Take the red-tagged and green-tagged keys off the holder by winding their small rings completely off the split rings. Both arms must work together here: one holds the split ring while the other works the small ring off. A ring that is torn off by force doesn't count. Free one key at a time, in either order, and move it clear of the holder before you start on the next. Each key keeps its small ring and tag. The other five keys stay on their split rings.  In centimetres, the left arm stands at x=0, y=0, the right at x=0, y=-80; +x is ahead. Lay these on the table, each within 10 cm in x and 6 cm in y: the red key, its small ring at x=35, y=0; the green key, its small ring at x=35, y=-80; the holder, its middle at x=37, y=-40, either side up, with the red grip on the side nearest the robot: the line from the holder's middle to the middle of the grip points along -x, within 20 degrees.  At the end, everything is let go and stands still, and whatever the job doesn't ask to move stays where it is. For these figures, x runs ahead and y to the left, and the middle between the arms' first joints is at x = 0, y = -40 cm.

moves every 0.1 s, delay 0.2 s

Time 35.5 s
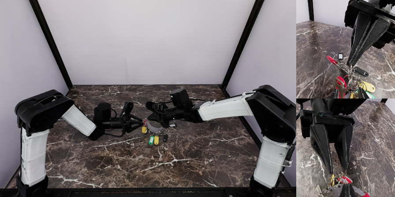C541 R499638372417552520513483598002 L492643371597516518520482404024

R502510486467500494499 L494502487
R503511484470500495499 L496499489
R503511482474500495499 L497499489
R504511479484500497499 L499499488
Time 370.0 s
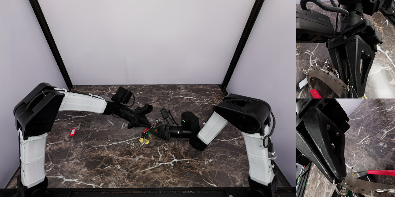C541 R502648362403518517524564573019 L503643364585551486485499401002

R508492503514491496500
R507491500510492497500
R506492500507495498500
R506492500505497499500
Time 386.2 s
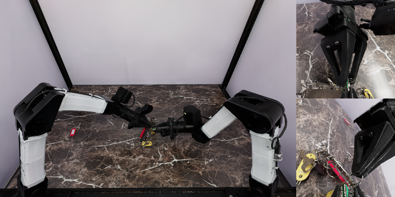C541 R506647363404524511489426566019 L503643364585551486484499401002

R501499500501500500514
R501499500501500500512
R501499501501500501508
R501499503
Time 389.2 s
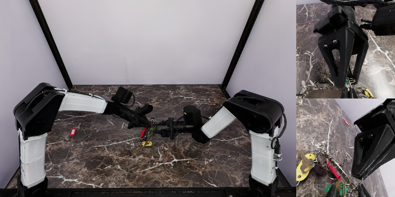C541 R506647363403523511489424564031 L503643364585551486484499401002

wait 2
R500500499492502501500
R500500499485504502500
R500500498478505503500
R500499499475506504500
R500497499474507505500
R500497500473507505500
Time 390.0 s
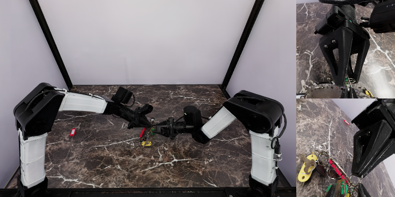C541 R506647363403524511492433574031 L503643364585551486485499401002

R499496500473507505500
R498495500473507506500 L501498501
R498494500473507506500 L501498500
R498494500474507506500 L501498500
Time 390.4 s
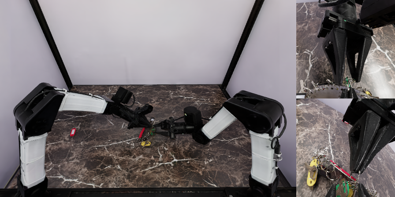C541 R506648362404524511499455589031 L502643364585551486485498401002

R498492501475507507500 L501498500
R498491502475507507500
R498490502475507508500 L501498501
R498490502475507508500
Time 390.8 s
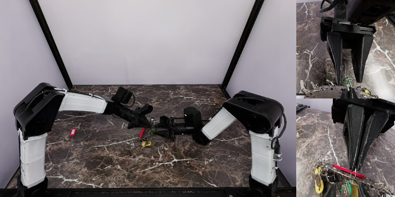C541 R506648362404524511506481598031 L502643364585551486485498401002

R498491502475507508500 L501498500
R498491502476507508500 L501498500
R498492502476506508500 L501498500
R498492502476506508500 L501498501
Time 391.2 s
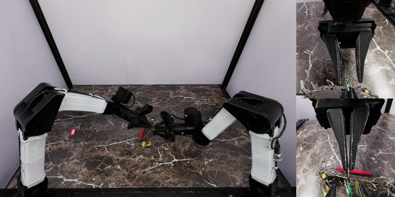C541 R506648362403523512515511598031 L502643364585551486485498401002

R498492502476506508500
R498491502476506508500
R498491502476506508500
R498491502476506508500
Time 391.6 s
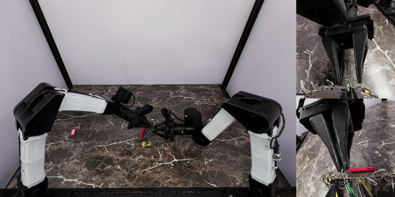C541 R506648362403522512520537591031 L502643364585551486485498401002

R498492502483505507500
R498492502491503505500
R498492502498502504500
R498491502502501503500
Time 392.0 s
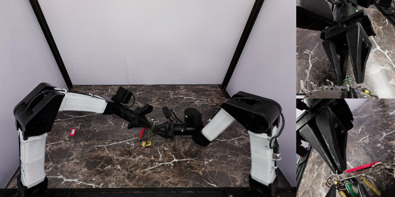C541 R506647362403521512522557579031 L502643364585551486485498401002

R498491502503501503500
R498491502504500503500
R499492502504500503500
R499494502504500502500
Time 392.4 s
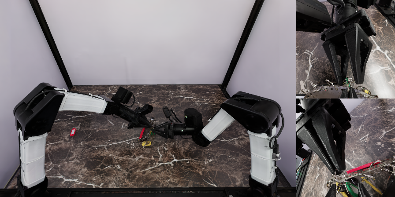C541 R506647362403521512522559578031 L503643364585551486484498401002

R499496501
hold
hold
hold
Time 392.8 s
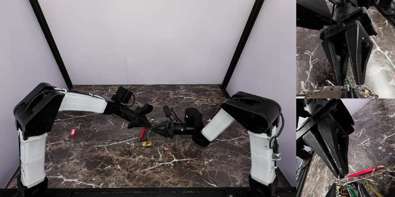C541 R506645362402518513521557579031 L503643364585551486484499401002

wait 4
R500502500499498500500
R499503499498496501500
R498503499497495502500
R496501498497493503500
R496495500499494503500
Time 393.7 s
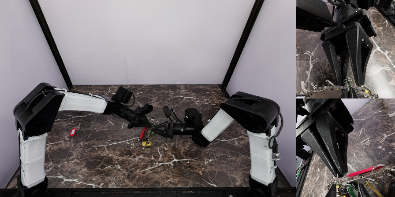C541 R505647362403519512521558579031 L503643364585551486484499401002

R496490502500495504500
R497488504501497504500
R498489504500498503500
R498490505500498503500
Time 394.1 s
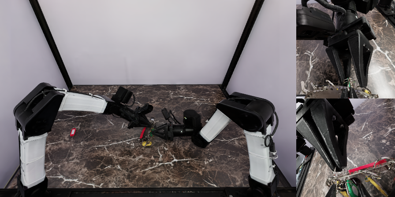C541 R505649360402519508518559578031 L503643364585551486484499401002

R499490505500499503500
R499491505
R500495503
R500497501
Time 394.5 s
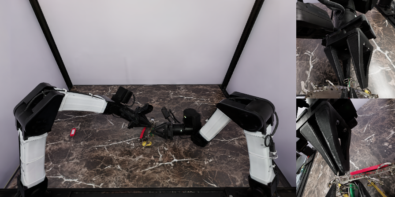C541 R504647361402517506516559579031 L503643364585551486484499401002

R500498501
hold
hold
hold
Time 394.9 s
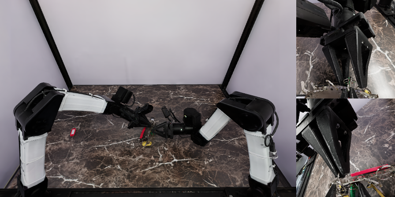C541 R504647361402517506515560578031 L503643364585551486484499401002

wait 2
R500499501501500500495
R500499501501500500495
R500498502501500500495
R500499502500500500495
R500499501500500500495
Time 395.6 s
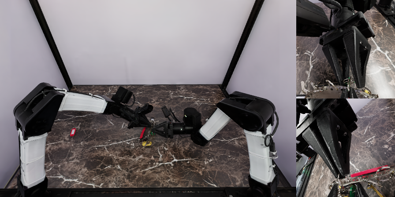C541 R504646362402516506515560579026 L503643364585551486484499401002

R500500500500500500495
R500500499500500499495
R501501499500500499495
R500501499500500499495
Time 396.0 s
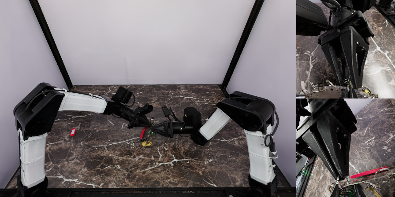C541 R504646362401516507515560579021 L503643364585551486484499401002

R500500499500500499495
R500501499500500499495
R501500499507500497509
R501500499515501495500
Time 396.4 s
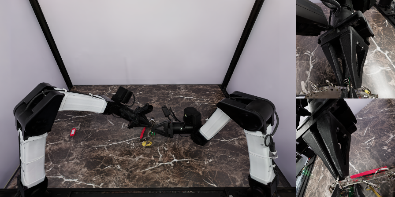C541 R504646362401516507515560579019 L503642364585551486484499401002

R501500499521502493500
R501501498525502492500
R501501497527502491500
R502502497529503491500 L499502499
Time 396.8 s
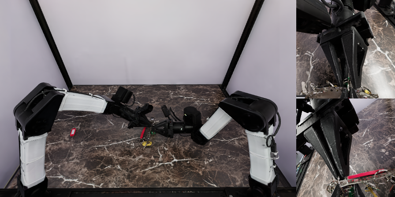C541 R505646363402518508516550585020 L503642364585550486484499401002

R502502496529502491500 L499502499
R502502496529502491500 L499502499
R502501496529501490500 L499502499
R502501495529500490500 L499502499
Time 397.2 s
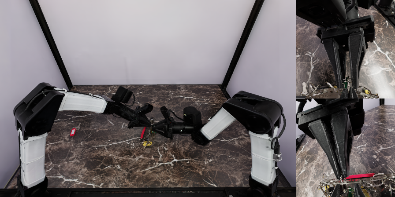C541 R505646363403521515520526595020 L503642364585550486484500401002

R502501495529500490500 L499502499
R502502495529499490500 L499502499
R502503494529499490500 L499502499
R502502494528498490500 L499502499
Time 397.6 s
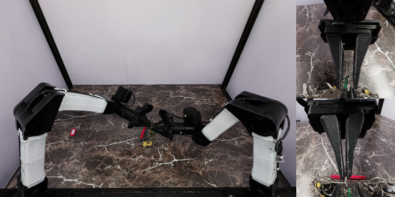C541 R505645364405524521521498598020 L503642364585550486484500401002

R502502494528498491500 L499502499
R502502494528498492500 L499502499
R502502494529497494500 L499502499
R502500494530497496500 L499502499
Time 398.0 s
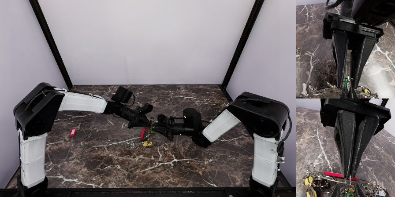C541 R505646363407525525518472594020 L503642364585550486484499401002

R502500495530497497500
R501502495530497497500 L499502500
R501502496530497498500 L499502500
R501502496530497498500 L499502500
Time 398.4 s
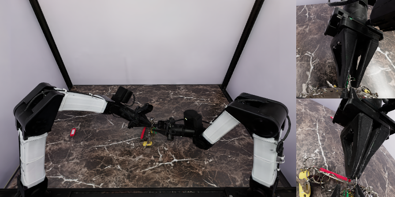C541 R505645363407522528512445583020 L503642364585550486484499401002

R501502495522498499500 L499502500
R501502494515499499500
R501502494508499500500
R501502493505500500500
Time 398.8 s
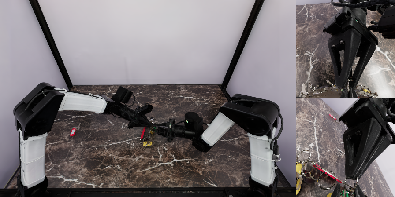C541 R505645364406517530509429570020 L503642364585550486484499401002

R501502493503500500500
R501502493
R501502494
R500502495
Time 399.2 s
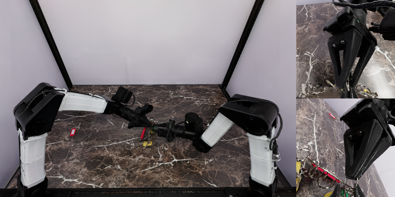C541 R505645364406517531509426567020 L503642364585550486484499401002

R500502496
R500502497
R500502498 L499501502
R500502498 L499501502
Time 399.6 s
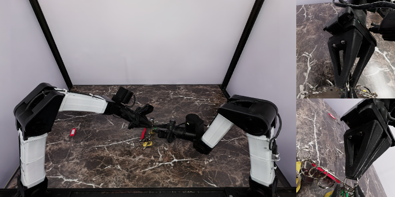C541 R506646363406516532510425565020 L503642363585550485483499401002

R499502498 L499501502
R500502498 L499501502
R500501499 L499501503
L500500503
L500500503
R500501499499499500514 L500500503
R500501499499499500511 L500500503
R500501499499499500507 L500500502
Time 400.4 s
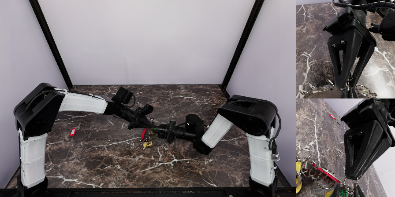C541 R506646363406516532510425566021 L503643363585550485483498401002

R500500502 L502498499
R500500502 L502498499
L501498499
L502498499
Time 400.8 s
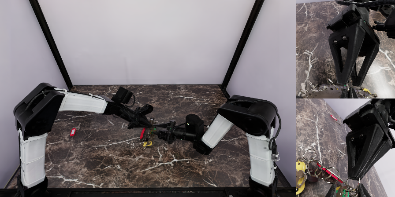C541 R506646362406516530509425566031 L503643364585551486484499401002

L501498499
L501498499
L501498499
L501498499
L501499499
L501499499
L501498499
L501499499
L501499499
L501498499
L501498499
L501499499
R500500501493500502500 L501499499
R500500502485500505500
R500500501478500507500
R500500501474500508500
R501500502473500508500
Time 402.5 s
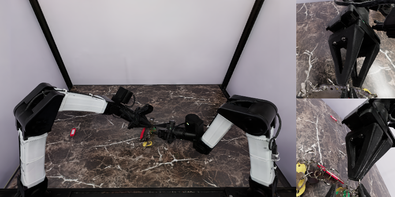C541 R505646362406516529510430570031 L503643364585551486484499401002

R502500503472501508500
R502500504471501508500
R503500505471502508500
R503500505471502508500
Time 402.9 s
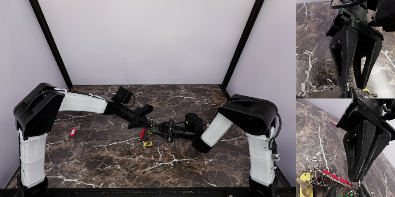C541 R505646361404517524513450585031 L503643364585551486484499401002

R503502505471502507500
R503503505470502507500
R503504506470502506500
R503505505470502506500
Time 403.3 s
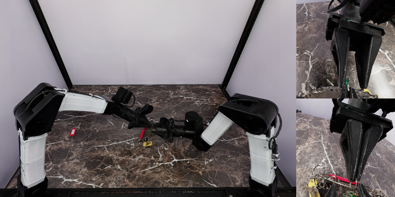C541 R504645361403516520516474595031 L503643364585551486484499401002

R503507505469502505500
R503508504469502504500
R503508504469502504500
R503509503468502503500
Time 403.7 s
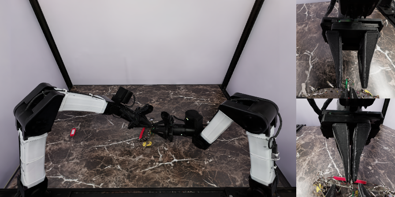C541 R504644361402515516517500599031 L503643364585551486484499401002

R503509502468502503500
R503510502468502503500
R503509502468502503500
R503505504470502503500
